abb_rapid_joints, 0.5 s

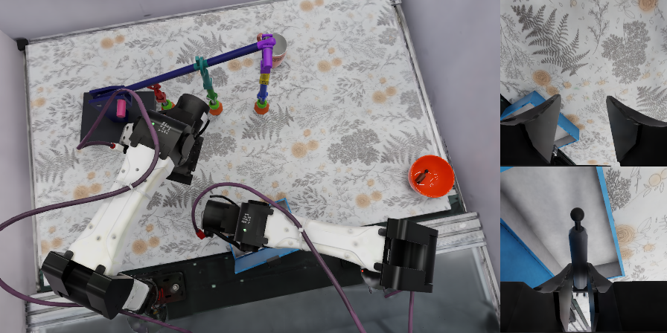R joints 69 104 77 -60 -1 -13, 117 -21 67, 1 4 -100, 99 -15 0, 15. L joints -34 105 96 -83 -14 -100, 285 126 145, 11 23 -97, 91 -41 1, 52. Camera 116 9 883, 18 -3 -98, -18 -98 0
T_ROB_R: MoveAbsJ [68.5,104.1,76.9,-60.2,-1.2,-12.5], vmax, fine, tool0;
T_ROB_R: g_MoveTo 14.7;
T_ROB_L: MoveAbsJ [-33.9,104.8,96.1,-83.3,-14.2,-99.6], vmax, fine, tool0;
T_ROB_L: g_MoveTo 51.8;

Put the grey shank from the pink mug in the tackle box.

T_ROB_R: MoveAbsJ [69.6,108.1,73.2,-52.7,-1.1,-14.9], vmax, fine, tool0;
T_ROB_R: g_MoveTo 0.0;
T_ROB_L: MoveAbsJ [-33.9,104.8,96.1,-83.3,-14.0,-99.6], vmax, fine, tool0;
T_ROB_L: g_MoveTo 51.5;
